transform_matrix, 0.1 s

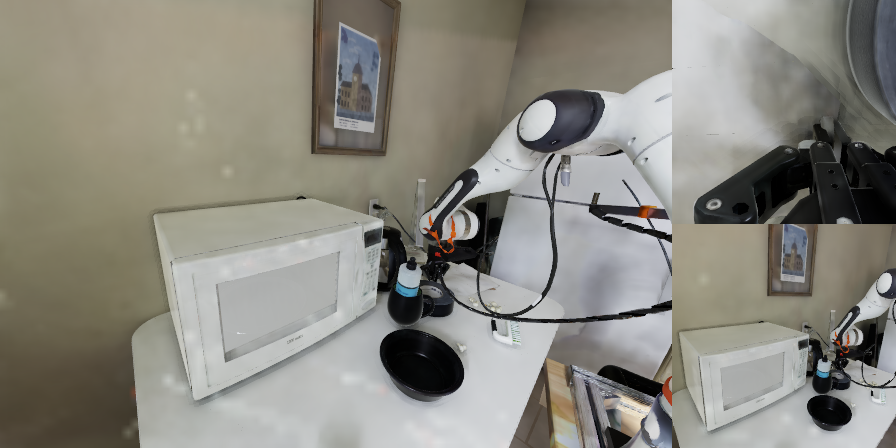R 444 462 14, 0 0 -100, -86 51 0, 8. Camera -464 259 495, 76 58 -29, 61 -79 4
matrix: -0.507 -0.862 -0.004 0.444 -0.862 0.507 0.003 0.462 0.000 0.005 -1.000 0.014; gripper: 0.008

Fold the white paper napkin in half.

matrix: -0.509 -0.861 -0.006 0.444 -0.861 0.509 0.000 0.461 0.002 0.005 -1.000 0.018; gripper: 0.000
